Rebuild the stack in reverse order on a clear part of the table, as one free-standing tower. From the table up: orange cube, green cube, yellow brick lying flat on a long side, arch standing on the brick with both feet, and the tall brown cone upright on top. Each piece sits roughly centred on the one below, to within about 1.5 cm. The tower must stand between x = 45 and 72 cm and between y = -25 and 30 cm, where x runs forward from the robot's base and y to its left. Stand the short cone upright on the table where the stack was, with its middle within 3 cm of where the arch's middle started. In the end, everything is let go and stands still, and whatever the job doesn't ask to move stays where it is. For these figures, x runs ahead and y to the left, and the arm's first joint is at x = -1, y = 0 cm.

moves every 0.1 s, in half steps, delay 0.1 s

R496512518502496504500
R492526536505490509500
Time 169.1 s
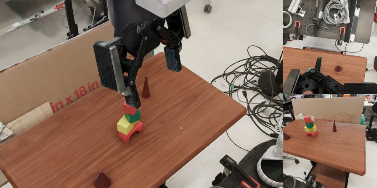C546 R508585336521596483435501424088e590509277

R486544558506488511500
R486556574506486511500
R486562583507486510500
R483564586507486508500
R483566586507488508500
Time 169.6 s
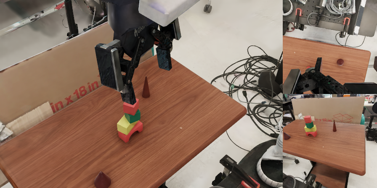C546 R506593345516598487440500420088e588509280

R482564585505488509500
R487548564504490507500
R489548563506488506500
R486550567507488508500
R484558575507486510500
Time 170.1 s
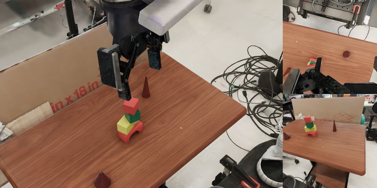C546 R503604357513599490444499417088e583510287

R490548560507490508500
R490554562506490506500
R489558563507488508500
R485564569507486508500
R492552557506490506500
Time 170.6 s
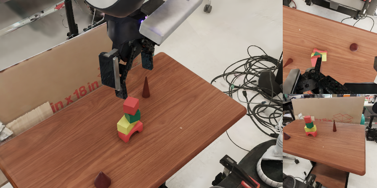C546 R500613368508599493448499415088e578511293

R490556558506490506500
R490560560507488508500
R486568567507486510500
R490554553506488506500
R491562550506490506500
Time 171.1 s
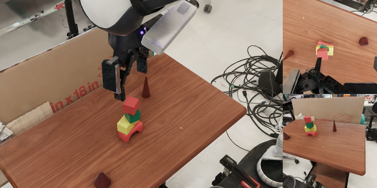C546 R498625377504600496453499412088e573513300

R491566550506488506500
R487568552507488508500
R491560546506490506500
R494556540505492504500
R495546532504494503500
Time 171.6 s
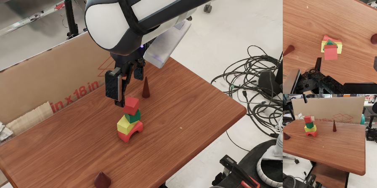C546 R497637384501600498457499410088e568516307

R495538528504496503500
R494532526
R494526526
R495522525
R495518525
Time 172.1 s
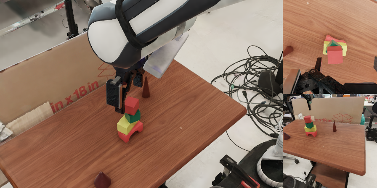C546 R496644386501600499457499410088e566518311

R495516525
R495516525
R495514523
R495510523
R495504521
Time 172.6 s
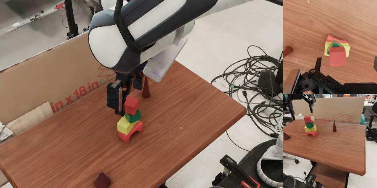C546 R496647387500600499457499410088e564519313

R497500520503496501500
R497498520503496501500
R498498517503496501500
R497500515
R499502510
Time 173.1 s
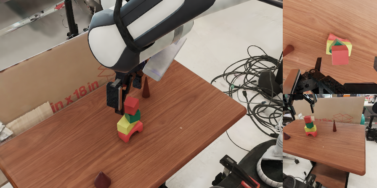C546 R496648389500600499458499409088e564520314

R498502505
hold
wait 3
R502510504
R504524507500498500500
R504536507
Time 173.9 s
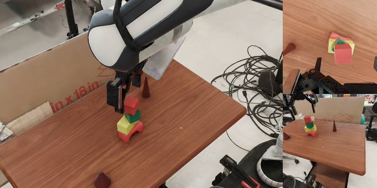C546 R495648390500600500459500409088e563521315

R506546506
R504536503500498500485
R503522501500500500485
R502508499500500500474
R502500499500500500484
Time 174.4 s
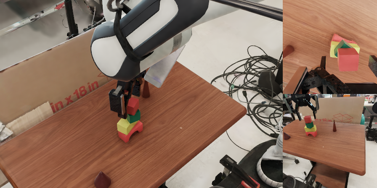C546 R496654391500600500460500409073e561523317

R502498499500500500472
R502498499500500500480
R502498499500500500460
R502498499500500500460
R502498499500500500460
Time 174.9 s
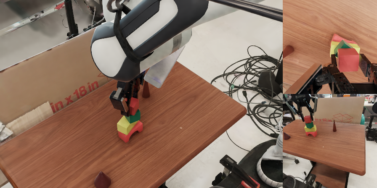C546 R496655391500600500460500409039e561523318

R502498499500500500465
R502498499500500500470
R502498499500500500470
R502498499500500500470
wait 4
R498478496
R495456496500502500490
R467454486500504500490
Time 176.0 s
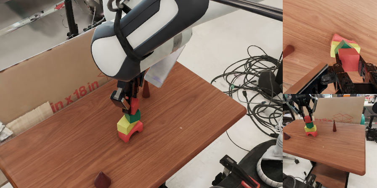C546 R496654392500600500460500409030e561523317

R442460472499506498490
R425472463496508497490
R416504459496510497490
R417532461495512496490
R418558467497512495490
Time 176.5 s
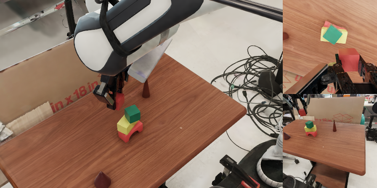C546 R486647388498600501459500409030e560522315

R427580474497512495490
R430592481498512496490
R437594489499512498490
R450578495499512498490
R458568498499510498490
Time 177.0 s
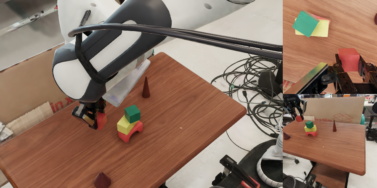C546 R476659383499600500456500410030e553528319

R464558501502510499490
R468552499502508499490
R472548499502508499490
R476542497502508499490
R478538498502508499490
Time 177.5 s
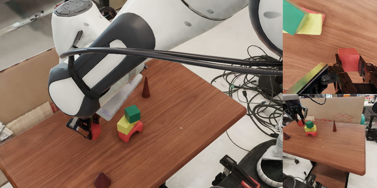C546 R472667382500600500454499411030e548533322

R478534498502508499490
R479532500501508497490
R481532499501508497490
R481530499502506499490
R484526500502506499490
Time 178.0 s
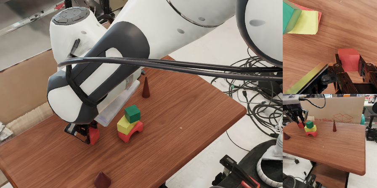C546 R471671382500600499454499411030e546535323

R486522499502506499490
R487516500502506499490
R487514500502506499490
R487514500502506499490
R488514500501506497490
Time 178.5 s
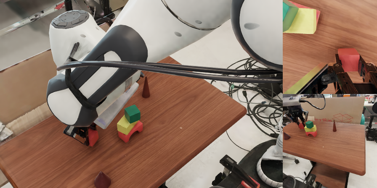C546 R470673382499600500453499412030e545536324

R493512499
R496506502
hold
R504498503
R504496500
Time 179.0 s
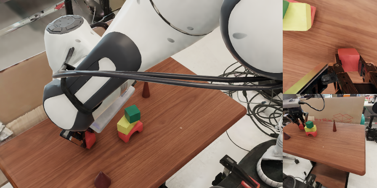C546 R468675382500600500451500413030e543538324

R505496497
R504496495
R504496495
R504496495
R504496495
R504496495
R504504495
R503510496
R503512496
R501514497
R501514497
R501512497
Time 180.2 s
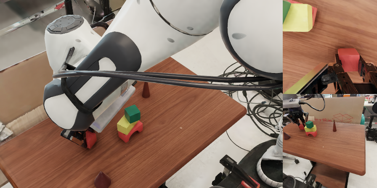C546 R469675382501600500451500413030e543538324

R499510498499500503518
R499510498499500503518
R500508500499500503518
R498506501499500503511
R498504501
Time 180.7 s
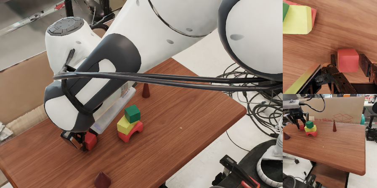C546 R469676382501600500451500413047e543538324

R496502502
R496502502
hold
hold
hold
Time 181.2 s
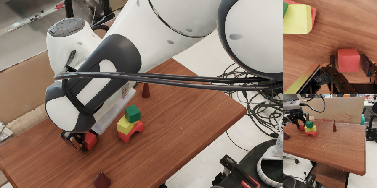C546 R469677382500600500451500413048e543539325

hold
hold
R499474498500500500540
R499450498500502500540
R514412504500516500537
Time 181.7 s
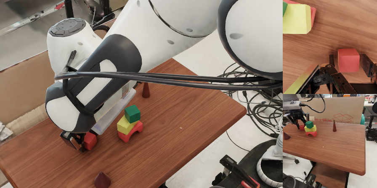C546 R469676382500600500451500413055e544538324

R531380506499532498527
R557362508498546496518
R577358508497552495508
R598368508497556495500
R609380509497558495500
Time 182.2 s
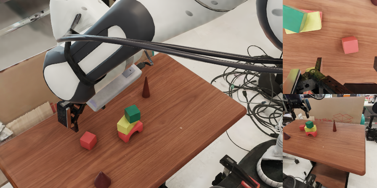C546 R472658386498600501435499424087e550530320

R614424509497556495500
R610464506495550496500
R597494502495542496500
R573518497495534496500
R547528495498526496500
